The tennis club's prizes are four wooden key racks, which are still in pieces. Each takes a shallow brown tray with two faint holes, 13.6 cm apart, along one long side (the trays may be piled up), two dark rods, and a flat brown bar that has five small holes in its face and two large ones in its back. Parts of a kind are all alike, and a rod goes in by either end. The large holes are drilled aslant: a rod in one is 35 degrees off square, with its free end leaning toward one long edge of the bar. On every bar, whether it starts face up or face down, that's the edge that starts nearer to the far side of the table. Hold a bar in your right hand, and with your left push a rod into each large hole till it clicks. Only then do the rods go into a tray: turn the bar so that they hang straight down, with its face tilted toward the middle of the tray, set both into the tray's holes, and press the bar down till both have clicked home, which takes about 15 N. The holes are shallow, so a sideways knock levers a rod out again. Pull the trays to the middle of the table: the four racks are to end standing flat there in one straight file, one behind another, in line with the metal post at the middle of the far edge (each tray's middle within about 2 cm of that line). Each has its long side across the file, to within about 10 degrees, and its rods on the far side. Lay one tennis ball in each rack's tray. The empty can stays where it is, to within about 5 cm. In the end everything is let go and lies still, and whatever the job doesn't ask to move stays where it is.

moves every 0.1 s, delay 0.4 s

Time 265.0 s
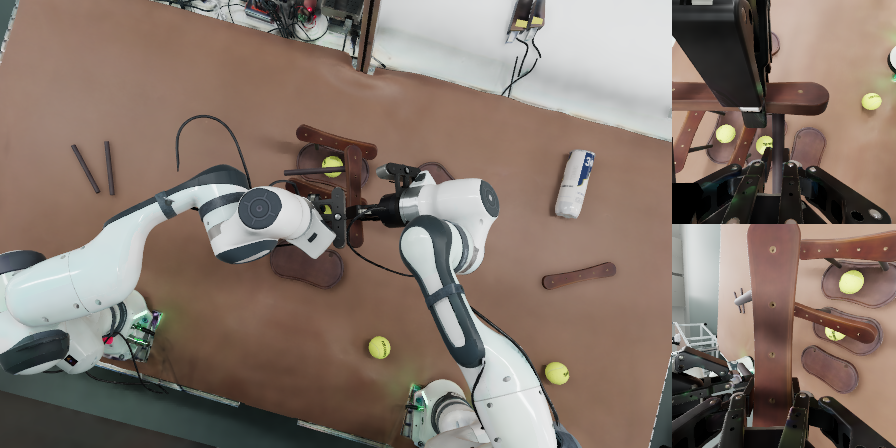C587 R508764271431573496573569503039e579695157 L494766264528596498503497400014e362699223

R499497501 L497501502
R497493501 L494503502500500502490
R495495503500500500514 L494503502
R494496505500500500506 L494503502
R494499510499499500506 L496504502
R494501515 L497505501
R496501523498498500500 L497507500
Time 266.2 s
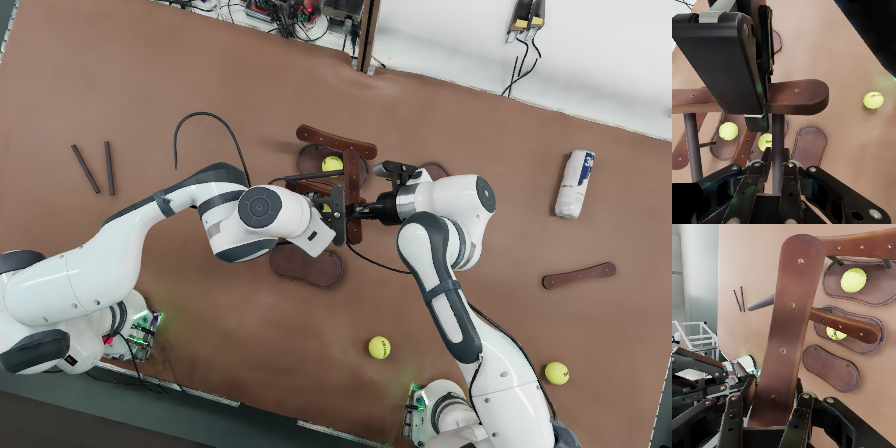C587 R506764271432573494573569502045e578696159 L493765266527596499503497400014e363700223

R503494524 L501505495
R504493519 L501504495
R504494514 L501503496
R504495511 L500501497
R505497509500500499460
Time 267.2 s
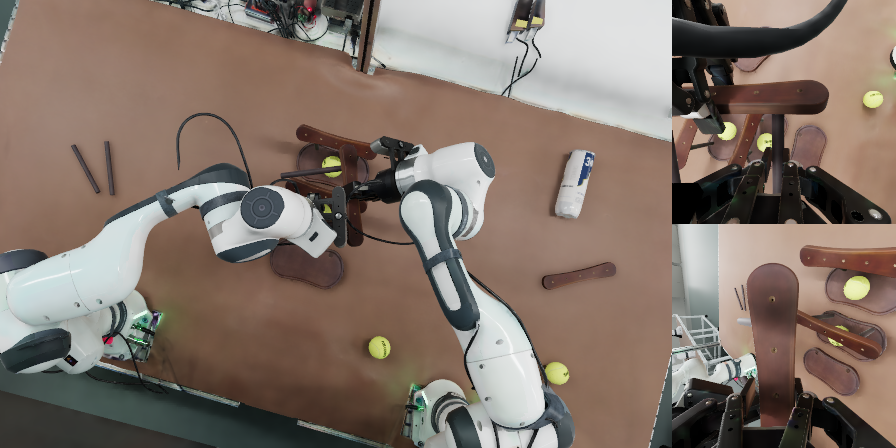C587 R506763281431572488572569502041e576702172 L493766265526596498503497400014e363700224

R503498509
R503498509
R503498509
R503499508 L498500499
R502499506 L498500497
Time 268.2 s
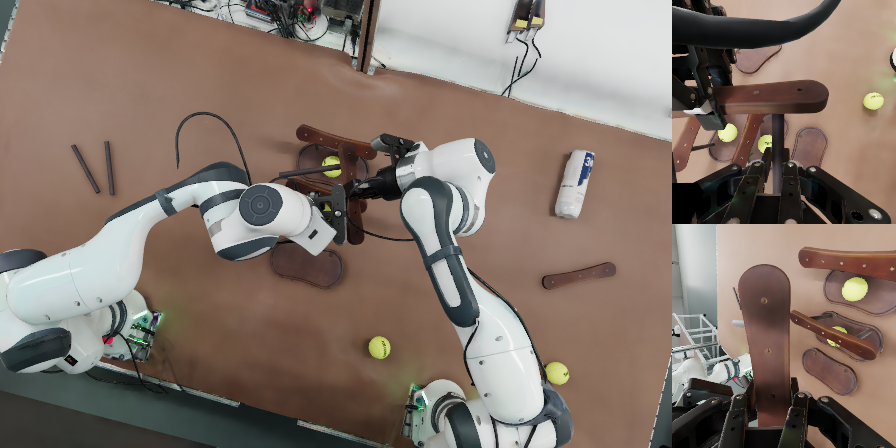C587 R506763283432572487573569502037e576703174 L494766266527596498503497400014e363700224

R503500503 L498501495500500501532
R503500503 L498501495500500501532
R503500503 L498501495500500501532
R502501502 L497501497500500501521
R500502498 L497500502500499501509
R498502497 L497500504
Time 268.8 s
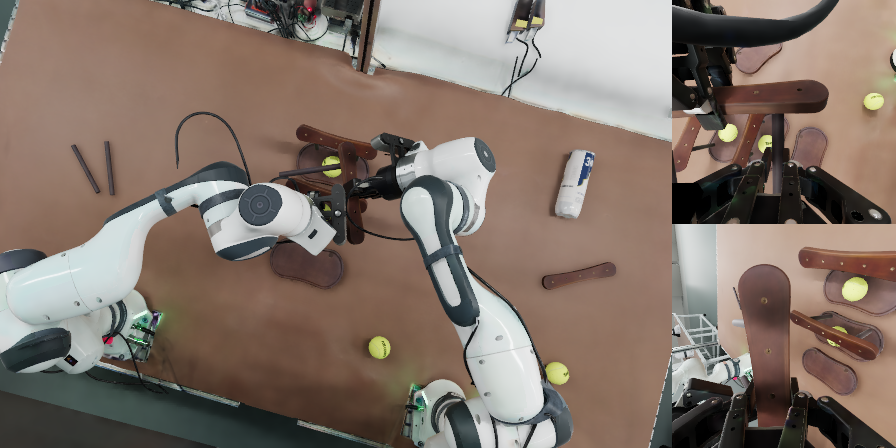C587 R506763283432572487573569502037e576703174 L494766266528596498503497400020e363700224

R498501496 L498500505
R498501496 L498500505
R498501496 L498500504
R498501496 L499499503
R499501497
R499501497
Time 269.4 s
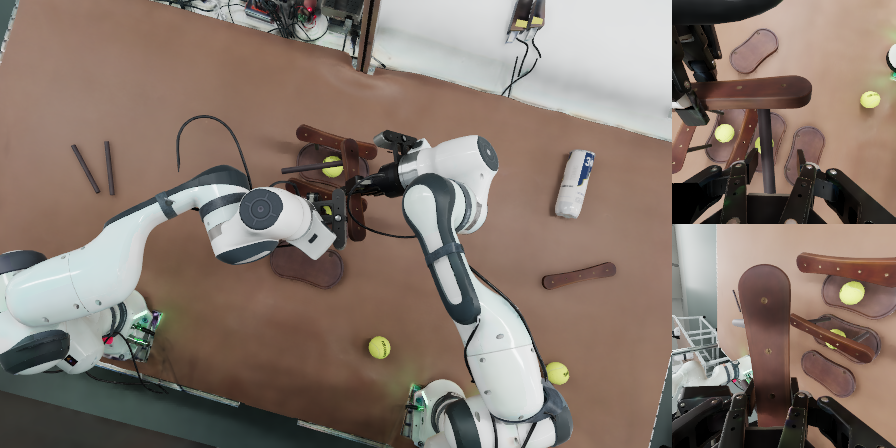C587 R507763284432573488573568502037e576704175 L493766264527596497502496400046e363700223

R500500497 L494489501
R501500497 L488479501
R501499498 L474461501
R501498498 L462446501
R501498498 L445455503500496500500
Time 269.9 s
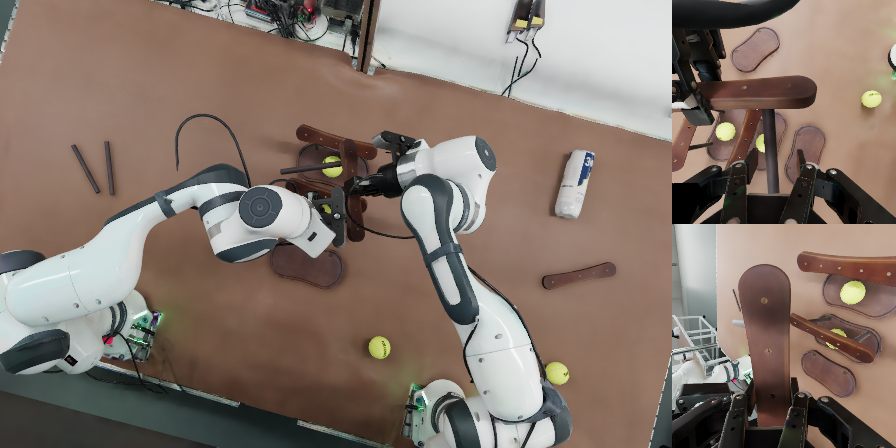C587 R507763284432573488573568502037e576704175 L493766265527596497503496400046e362699223

R501498498 L432470506500494501500
R501498498 L424502507500490503500
R501499498 L420528507500488505500
R497505494506498497490 L420546506500487505500
R493511490512496493490 L424554506500486504500
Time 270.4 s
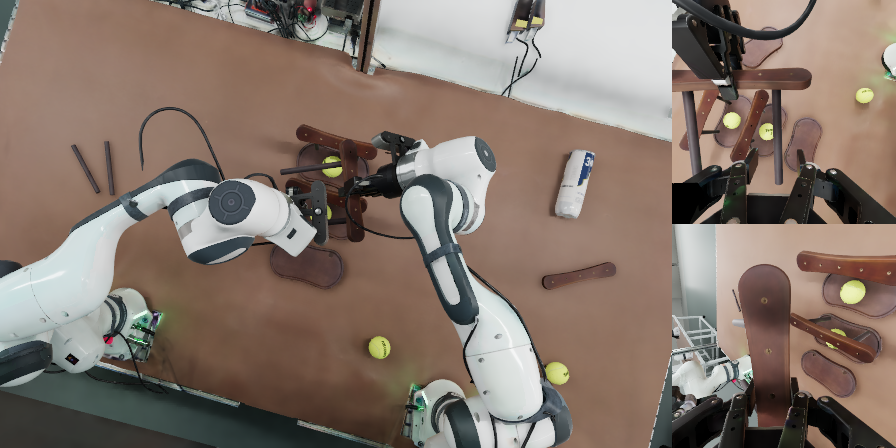C587 R507763284432573488573568502037e576703174 L481752266526597498507496400046e355696217

R484522480521491486490 L427557507500487502500
R476529471527488481490 L429558507500489501500
R471533465531484476490 L430559507500491500500
R470535462532483473490 L432560507500494499500
R474535463529482473490 L434561508500496499500
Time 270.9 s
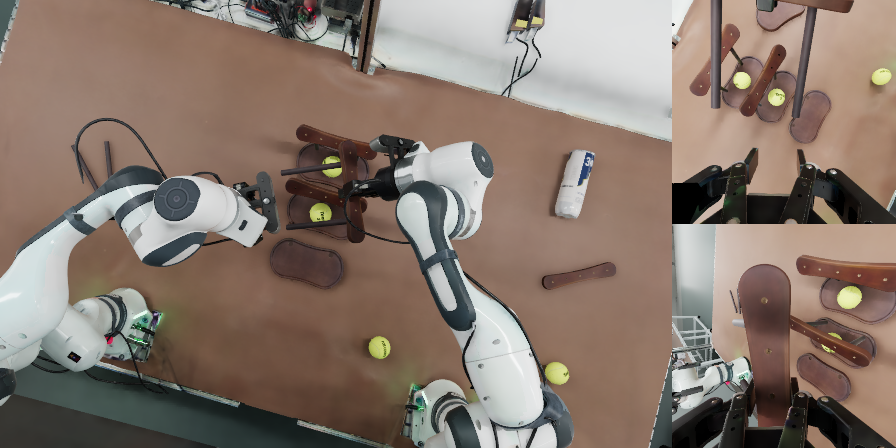C587 R507764284434575491575566506037e576702173 L456758268519598499521495402046e341691205

R478535466527483473490 L436561508500497498500
R484531471523486475490 L444556507500497498500
R487528475520488478490 L451551506500498498500
R490523477517489480490 L463539504501498499500
R491521479516490481490 L473530504
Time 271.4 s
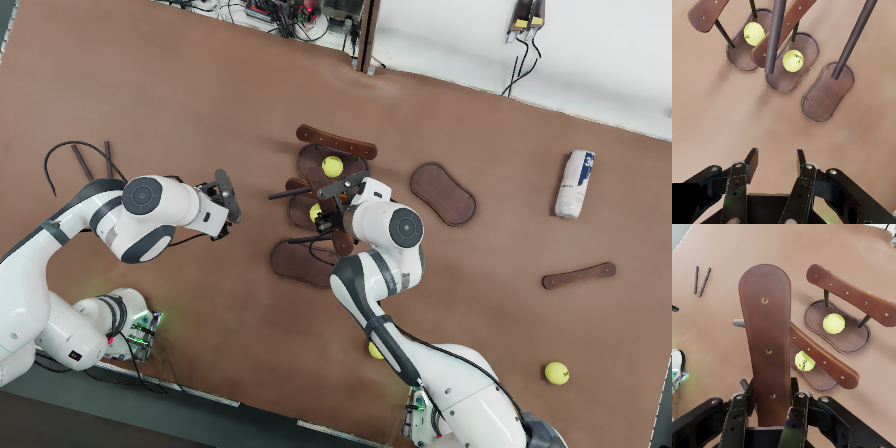C587 R495778272464592517585525546037e573696157 L427783272516599498534493406046e330691195

R493518480515491481490 L486516503
R492517479515491481490 L495506502502501498500
R492518477515491480490 L500499502503501498500
R492520475516491478490 L502497503503501498500
R492524472516491475490 L502497503503501498500
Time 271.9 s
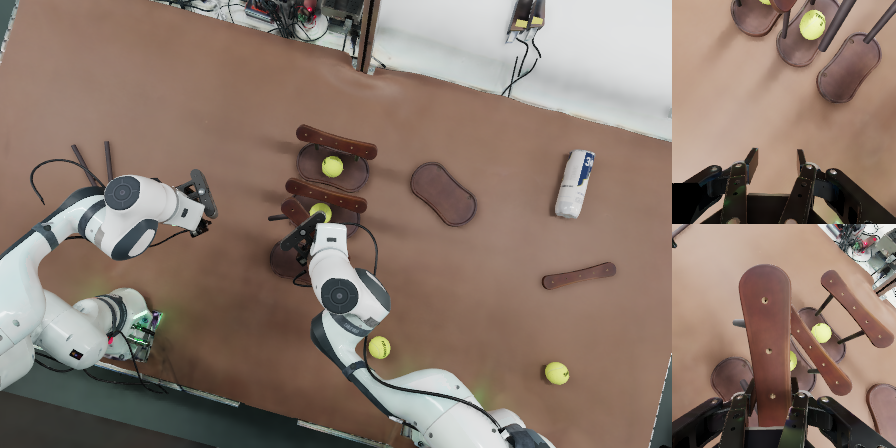C587 R488788262487592538576485563037e571694151 L410801273515599496539491408046e327691192

R492528471517491472490 L502498503502501498500
R489534473516492471490 L501498501502502498500
R486540477515492470490
R485545485512495474490
R485547493510497478490
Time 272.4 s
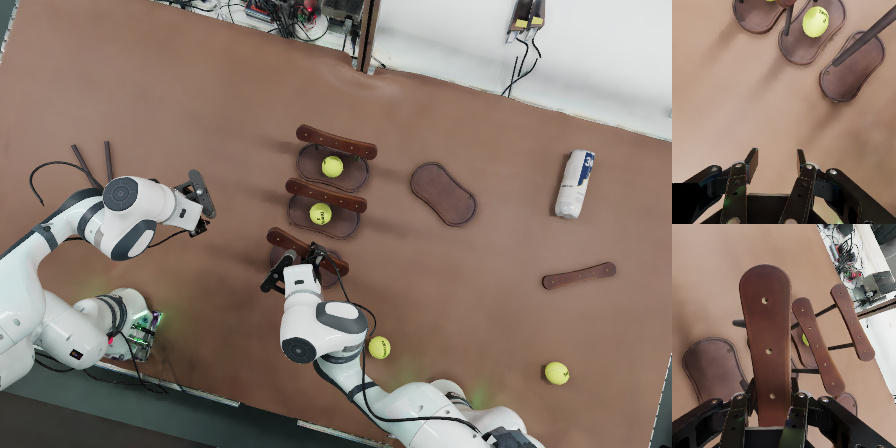C587 R484796250504582557555450567037e568695149 L410802274515599497539491408046e326692192

R488540503507500486490
R490532511505502491490
R492518515504503496490
R494507516504504498490
R495500515504504499490
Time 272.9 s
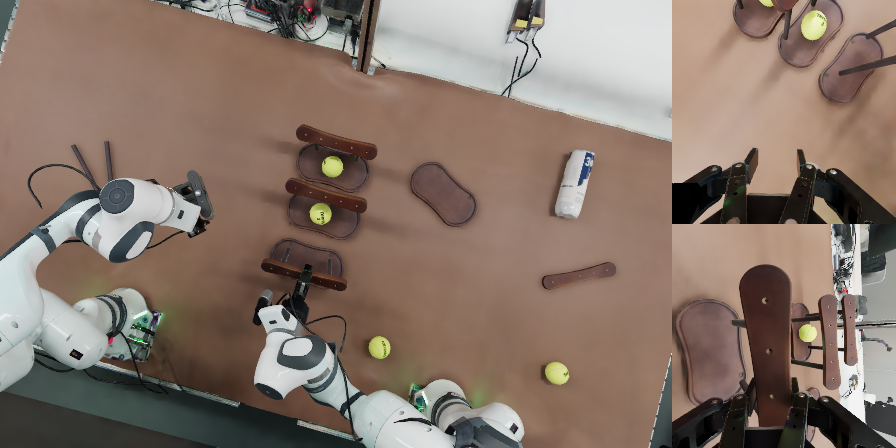C587 R481810237521567571524426563037e559698152 L410802274517599498538492408046e326692191

R496497514504504499490
R497498513503504499490
R497499512503504499490
R496501510502503500490
R496503507
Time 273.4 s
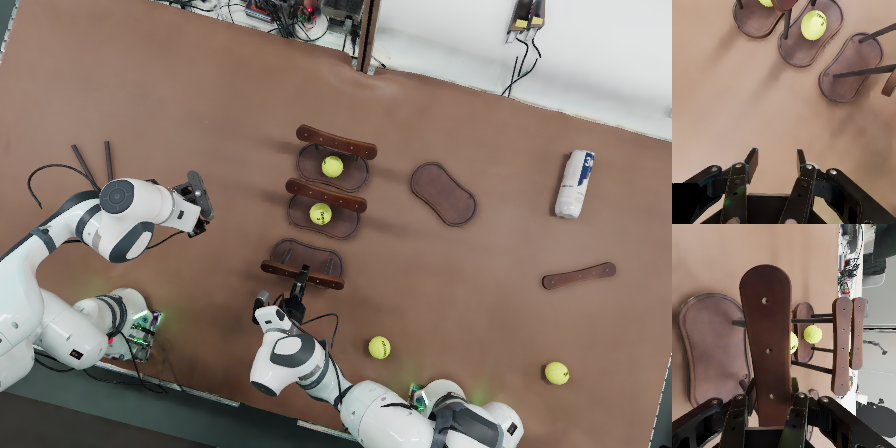C587 R479817237523565573519424562037e553701156 L410802274517599498538492408046e326692191

R498503504
R500502502
hold
R501498500
R501497499
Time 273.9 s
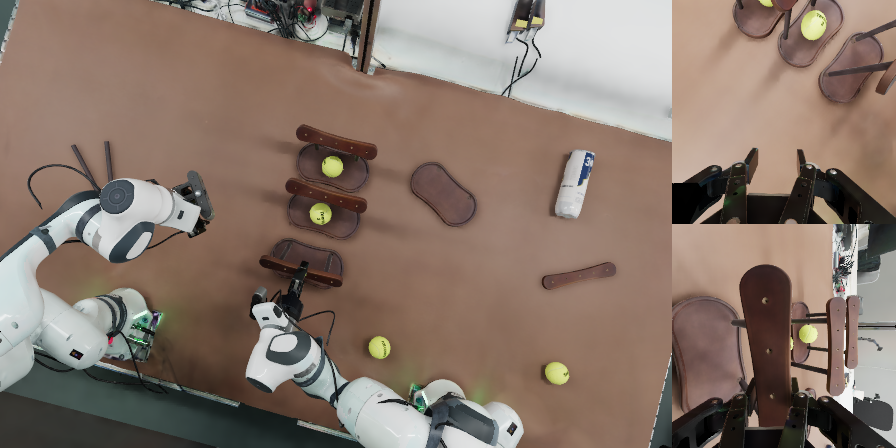C587 R478817240525563573521422559037e551703157 L410802274517599498538492408046e326692191

R501497499
R502497499
R502497499
R502498499
R502498499
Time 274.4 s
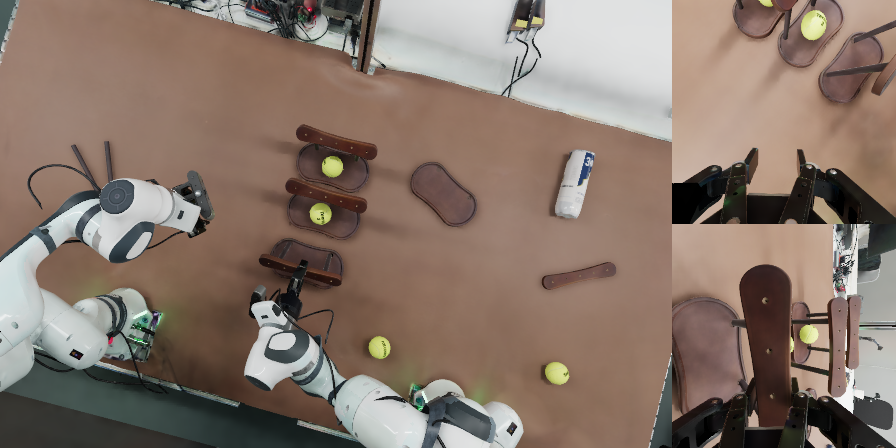C587 R478817240526563573521422559037e550703158 L410802274517599498538492408046e326692191

R502498499
R502498499
R502498499
R502498499
R502499499
R502500498
R502501498
R502502498
R501501499
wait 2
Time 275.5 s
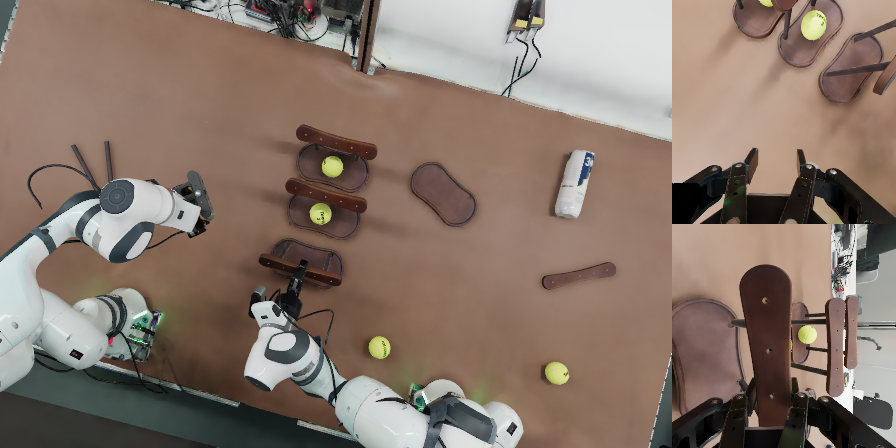C587 R478816240526563574521422559037e551703158 L410802274517599498538492408046e326692191

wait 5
R500505501501500499490
R501509501502500498490
R501512501
R500513501
R498513502
R497513502
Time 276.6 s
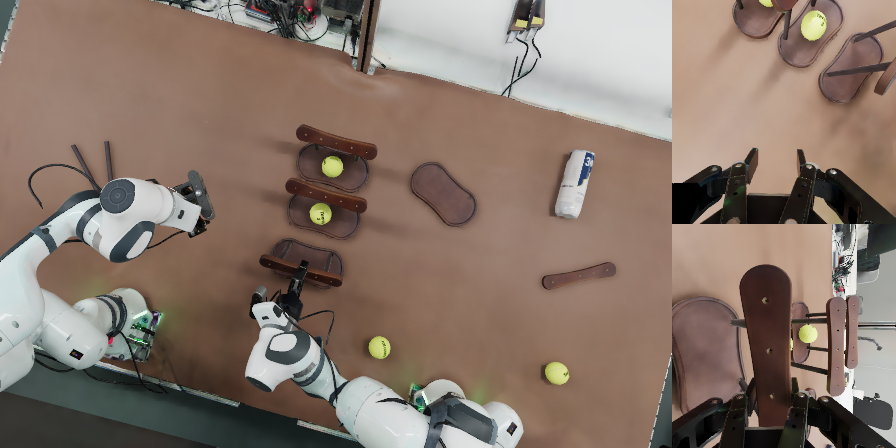C587 R479817240525563574521422559037e551703158 L410802274517599498538492408046e326692191

R496513503
R496513503
R495513503
R495513503
R494512500
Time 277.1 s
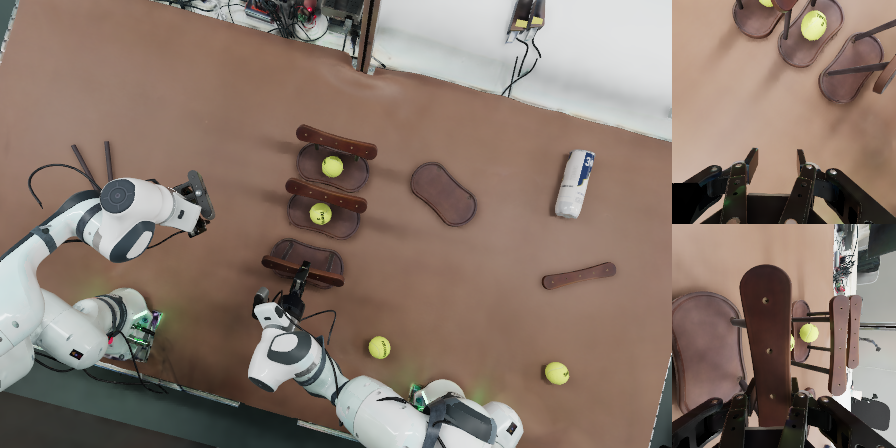C587 R480819239526562574519422559037e551703158 L410802274517599498538492408046e326692191

R493512497
R493511497
R494511498
R496510500
R497510501
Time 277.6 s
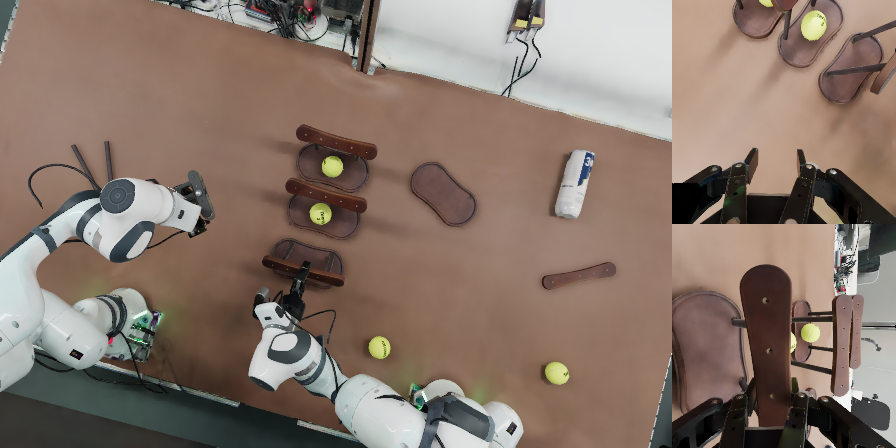C587 R480820239526562574519421559037e550704158 L410802274517599498538492408046e326692191

R497510501
R497510501
R497510501
R497509502
R497509503
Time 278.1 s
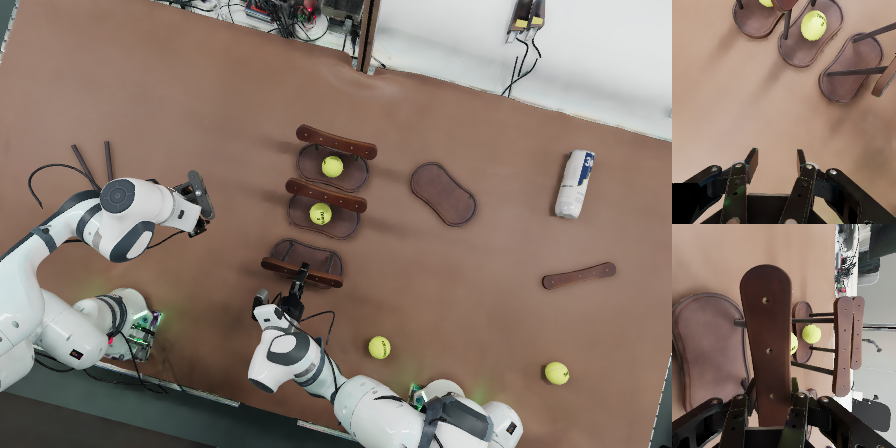C587 R479820238525562574519421559037e550704158 L410802274517599498538492408046e326692191

R498509503
R499507503
R499506502
R499505501
R500504500
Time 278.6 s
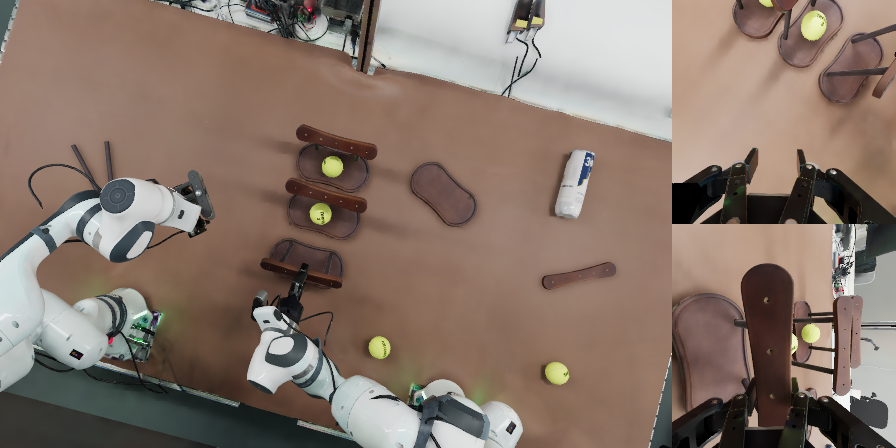C587 R478821238526560575520420557037e548705159 L410802274517599498538492408046e326692191

R500504500
R501504500
R501504501497500501490
R502504502495500502490
R503504505492500502490
R504504508489500503490
R506504510487500504490
R507504511485500504490
R509505510485500504490
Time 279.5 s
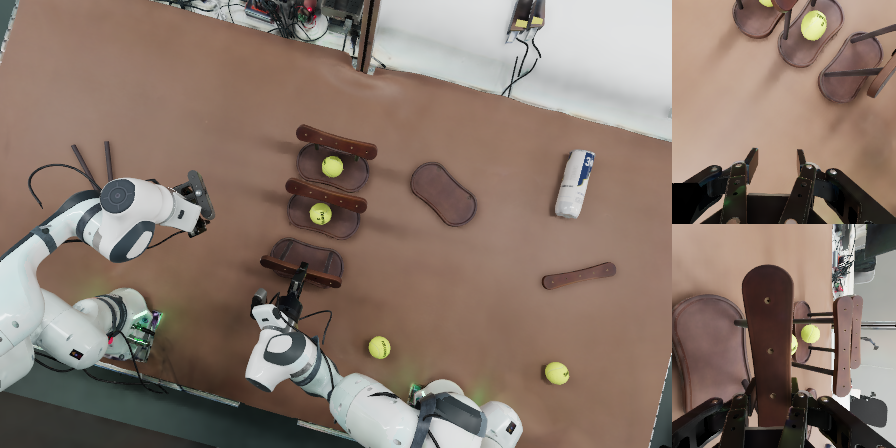C587 R478822239526560575520420557037e548705160 L410802274517599498538492408046e326692191

R510506509484500504490
R510506509484500504490
R510507509484500504490
R510507508485500504490
R509508506487500503490
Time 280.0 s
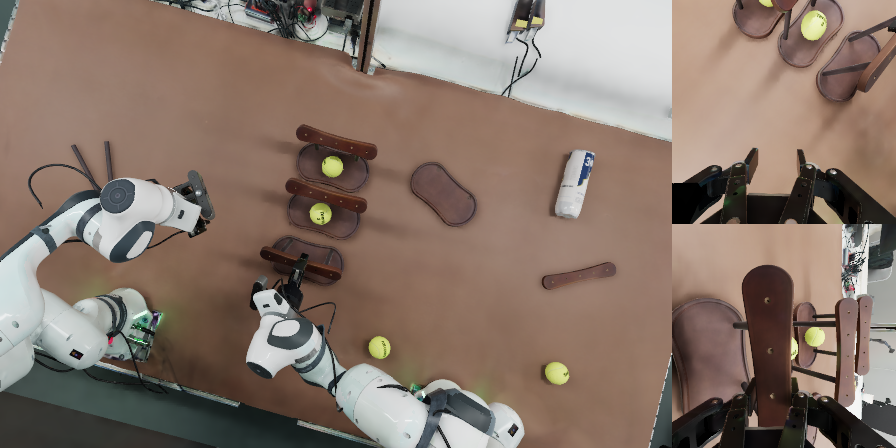C587 R478821245525567570522426563037e550705161 L410802274517599498538492408046e326692191

R509508503488499503490
R508508501489499503490
R507507500489499503490
R507507498490500502490
R506506497491500502490
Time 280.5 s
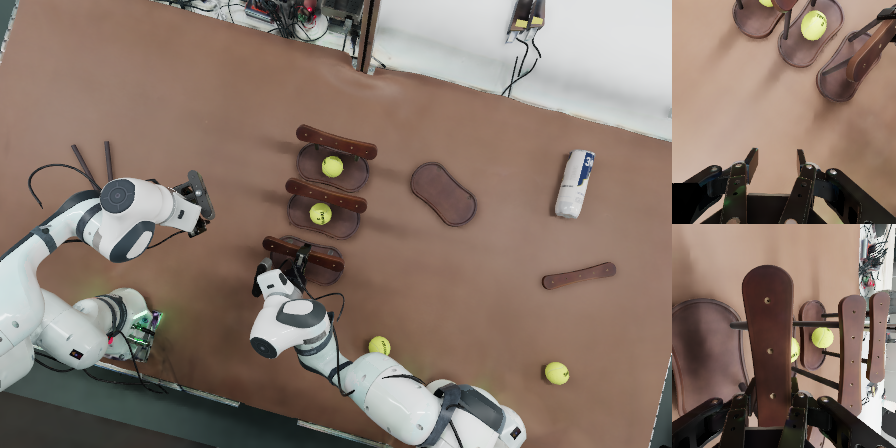C587 R480820251522577560525436573037e553705164 L410802274517599498538492408046e326692191

R505505497492499502490
R503505495493499502490
R502505494494499501490
R502505493495499501490
R501505492495499501490
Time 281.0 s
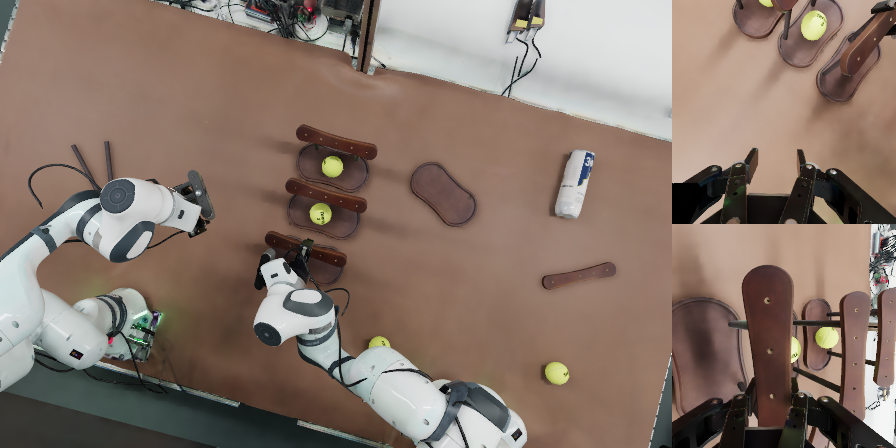C587 R482820254521581555526441577037e555705166 L410802274517599498538492408046e326692191

R501505492495499501490
R501505492495499501490
R501505492495499501490
R501505492495499501490
R502511491494499501490
R504517490493498501490
R504521489492498501490
R504525487492499501490
R505527486491499501490
R505529485491499501490
R504527484492499501490
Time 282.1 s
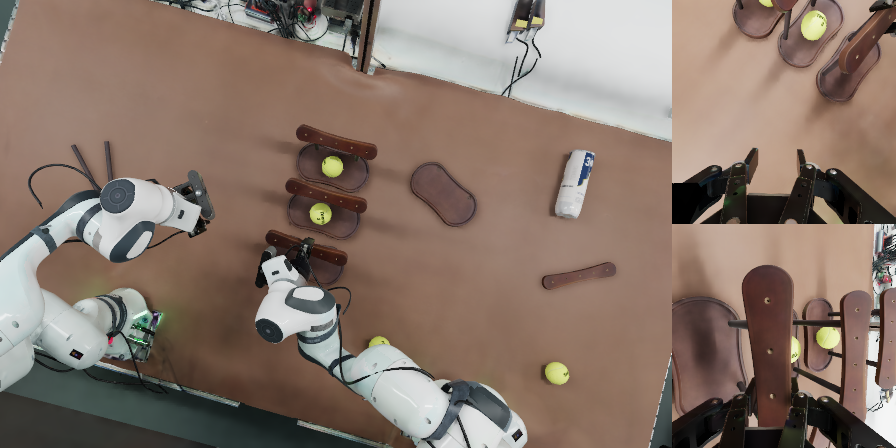C587 R482820255520582554526443578037e555705166 L410802274517599498538492408046e326692191

R504527484492500501490
R504527484492500501490
R504527484492500501490
R503518487493499501490
R502510490495499501490
R501506491495499501490
R501502492496499501490
R501497493496499501490
R500492495496499501490
R501487497496499501490
R501482499496499501490
R502481501497499501490
R503480503
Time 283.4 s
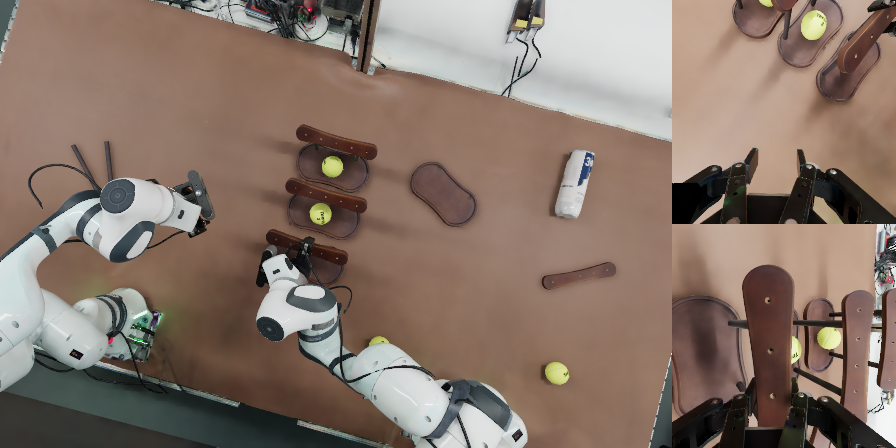C587 R482820256520582553526443578037e555705166 L410802274517599498538492408046e326692191

R503480504
R501480503
R499480501
R498480499
R497480498
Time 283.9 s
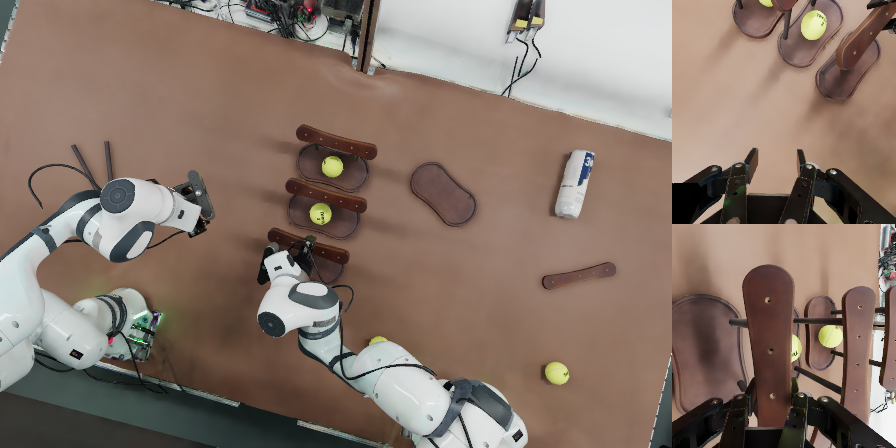C587 R484820257521584551526445579037e556705167 L410802274517599498538492408046e326692191

R497480498
R498481499
R499484498
R501489497
R502495497
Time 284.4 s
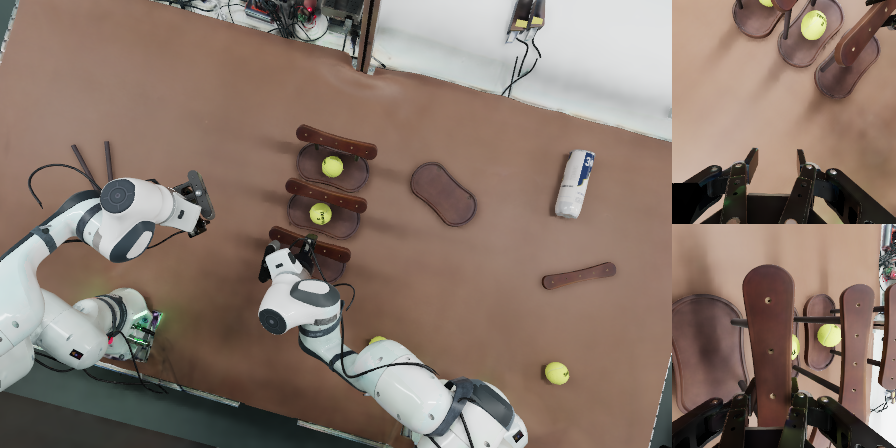C587 R484820257521584550526446580037e556705167 L410802274517599498538492408046e326692191

R503501496
R504504496
R504504497
R502502499
hold
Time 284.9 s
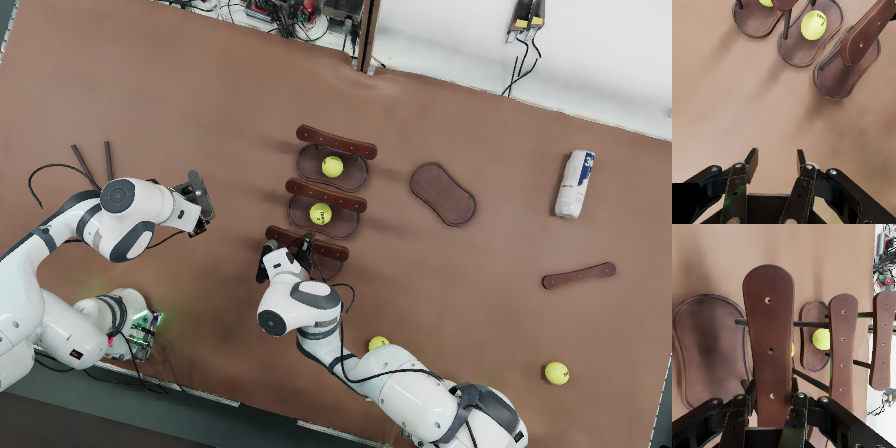C587 R483814258519584551526446580037e558703165 L410802274517599498538492408046e326692191

hold
R499498501
hold
hold
hold
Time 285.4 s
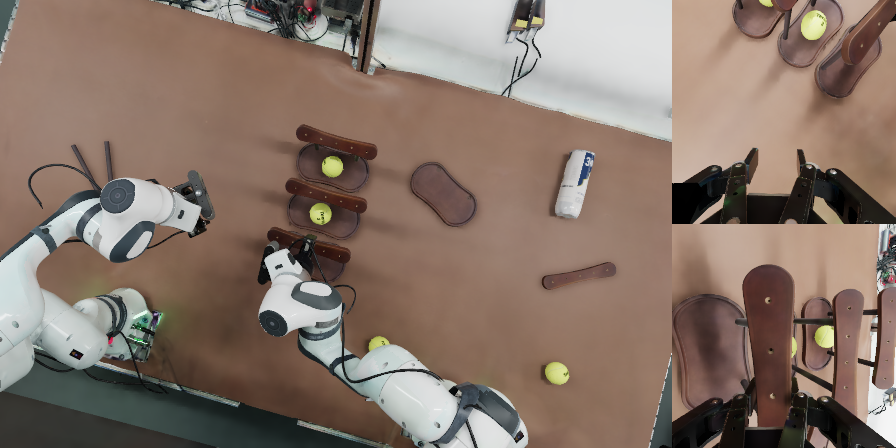C587 R484816257519584550525447581037e558703165 L410802274517599498538492408046e326692191

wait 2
R499505500
R499509500
R498513500
R497516501
R496517502
R494518504
R494516505
R494515506
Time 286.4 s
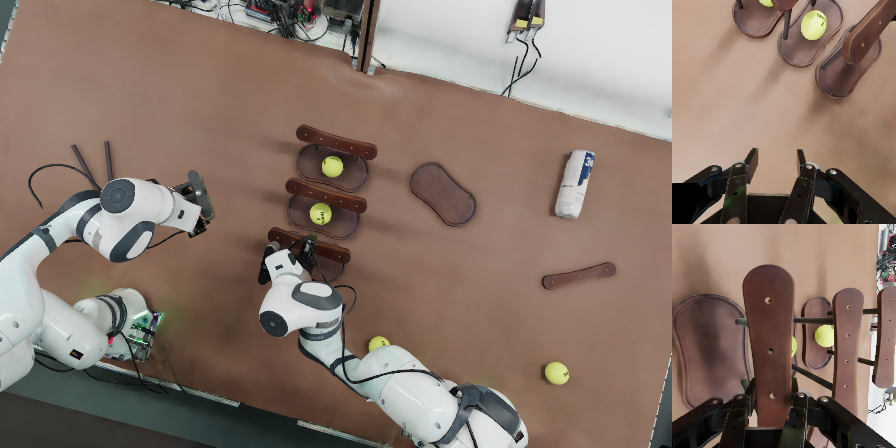C587 R484816256520584550526447581037e558703165 L410802274517599498538492408046e326692191

R494512506
R494509507
R494508507502500500533 L511503491500502499540
R494508507502500500533 L521506482501505498540
R494497502502500500533 L540511466501511497539
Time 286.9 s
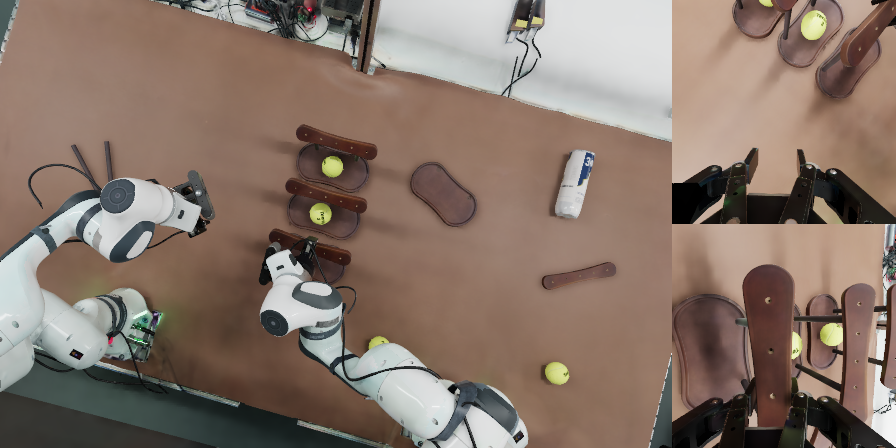C587 R484819255520585549526448581037e557704166 L410802274517599498538492408046e326692191

R493487496501500500528 L556515454502515495526
R513476495497502503516 L567520446503517493514
R535467495493504506505 L570523444503518493500
R562476505489505508460 L570524444503519493500
R581488515487505510460 L570523445502519493500
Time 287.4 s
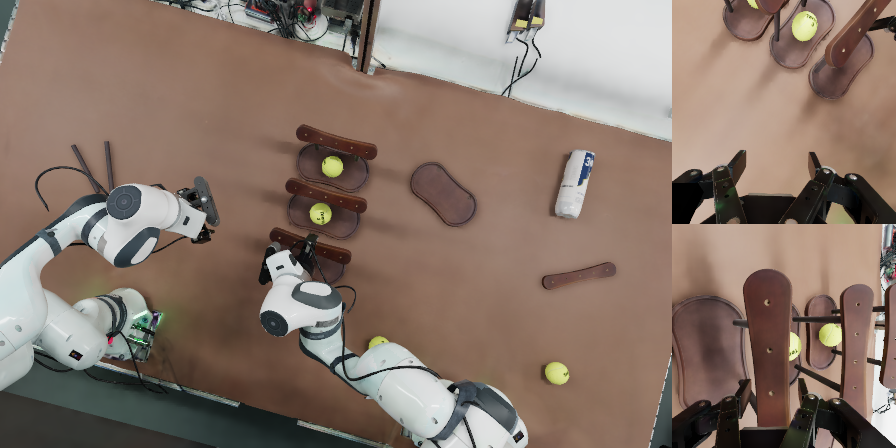C587 R484819256519585550527447580059e558703165 L415802269517599498533492406078e326692191

R590505522486506511460 L571522446502519492500
R591517525486506511474 L573521446502519492500
R587523525486506510488 L575521446503519492500
R583525525486506510500 L576521445503519492500
R579525525485506510500 L576521445503520492500
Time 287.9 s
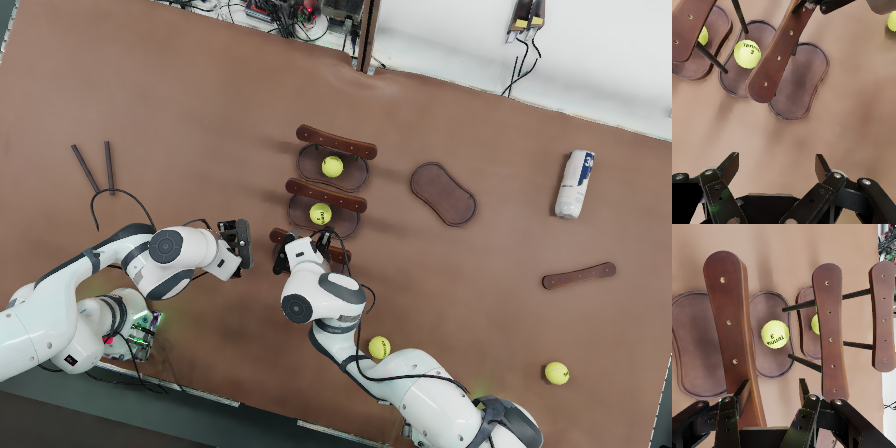C587 R497810261514590541536457583049e565699161 L438809248523597498511496401086e332691196

R576524527485506510500 L576522446504520493500
R573525531485506510500 L576522446505519493500
R571526535485506510500 L577522445504518493500
R570526538484506510500 L578522442504518493500
R569526540484506510500 L578522441504518492500
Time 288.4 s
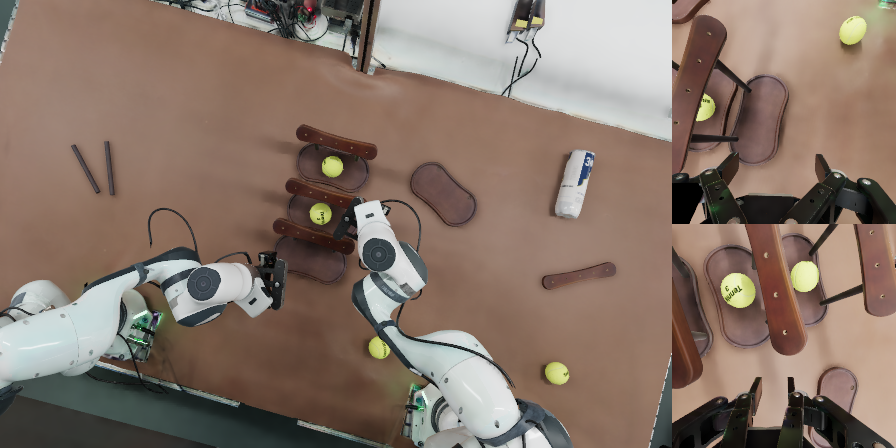C587 R531815273506597524548476584030e575698163 L462815228531595497488501401086e346692204

R569526541483506511500 L578523441505518492500
R568527542483506511500 L578523441505517492500
R567527543483506511500 L577524441505517492500
R567527545484506511500 L578524440506517492500
R565529545484506511500 L576526442506517492500
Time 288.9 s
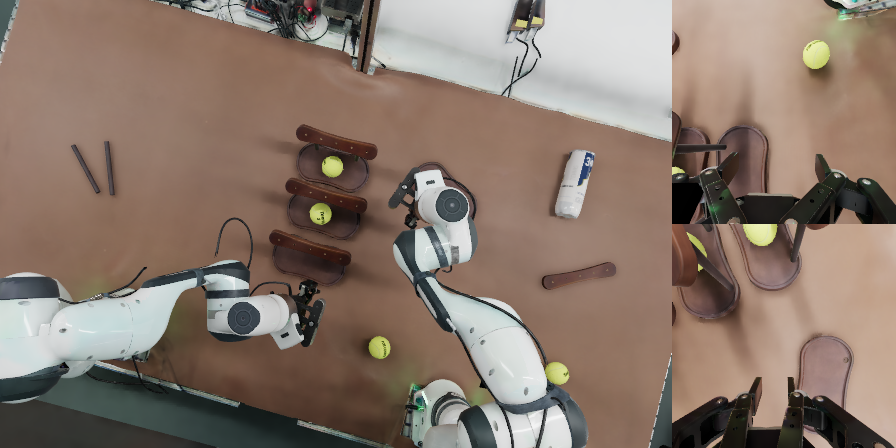C587 R562821285497600508558495581030e583703174 L486821208538593496466510407086e365699212

R564531546484506511500 L575529443507516492500
R554536542486505510500 L565533451506514492500
R544539538489503510500 L557536458506512493500
R525539530493501508500 L541534471504508495500
R510536522495500507500 L530530481503506496500
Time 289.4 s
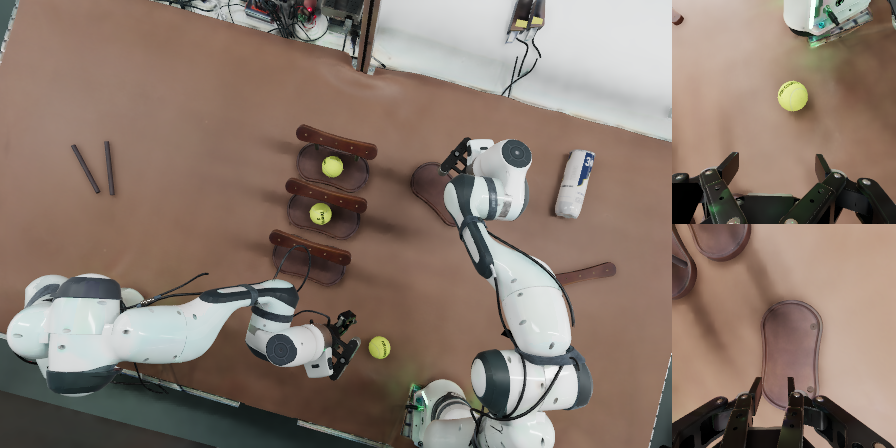C587 R592828297489599489566515574030e594718192 L511828188544590494448519417086e385711211

R499524514497499505500 L519519489502504496500
R494513509499498504500 L513510493501503496500
R492505505499498504500 L509504493501502497500
R492501502499498504500 L506502492501502497500
R493501500499498504500 L505502491501502498500
